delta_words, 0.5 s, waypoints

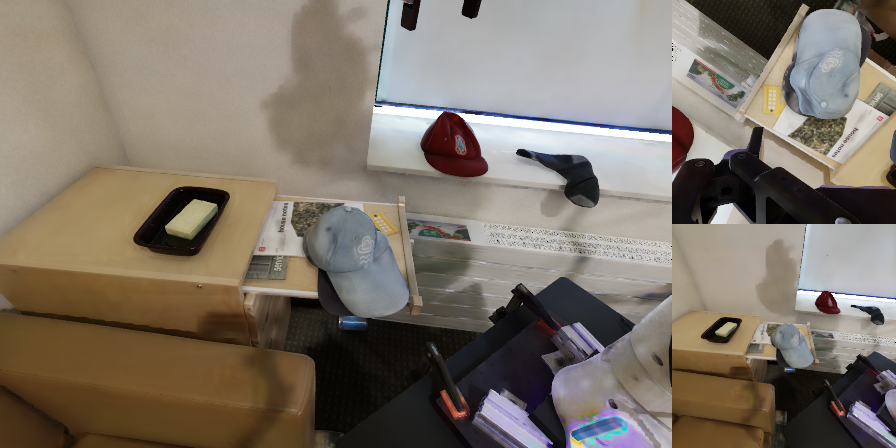R 128 63 454, 6 99 14, -88 12 -45, 90. Camera 525, 4 65 76, 100 -6 0

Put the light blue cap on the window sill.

R left 122 down 173 near 59 tipnear 20 cw 14 tipleft 15
